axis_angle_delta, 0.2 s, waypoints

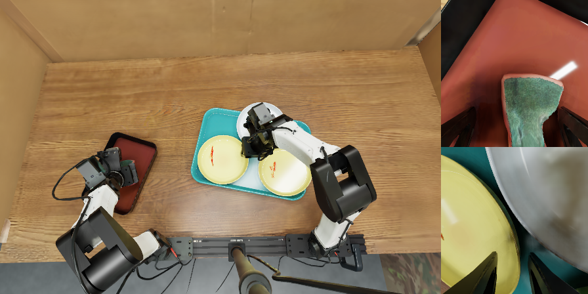R 309 -40 31, -3 37 -93, 12 -92 -38, 27. L 262 405 27, 51 13 -85, 19 -98 -3, 76. Camera 35 26 891, 33 3 -94, -2 -100 -4

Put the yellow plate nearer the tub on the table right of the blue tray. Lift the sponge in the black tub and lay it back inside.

right position: -0.5 -0.4 -0.6; rotation: -0.50 0.55 -0.66 1.7; gripper: 1.1
left position: -0.4 -0.9 -0.8; rotation: -0.66 0.57 -0.49 1.3; gripper: 6.0
